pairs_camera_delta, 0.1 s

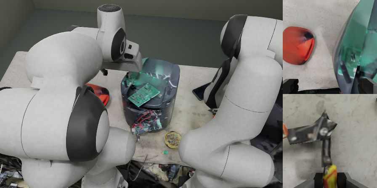R 409 79 1152, 9 64 76, 10 -77 63, 18. L -97 -79 936, 0 65 76, 99 12 -10, 78. Camera 971, 0 -64 -77

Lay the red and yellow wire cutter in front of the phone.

R: position x=+3 y=-1 z=+5 rotation rx=-0.2 ry=-0.5 rz=-0.3 grip=-6
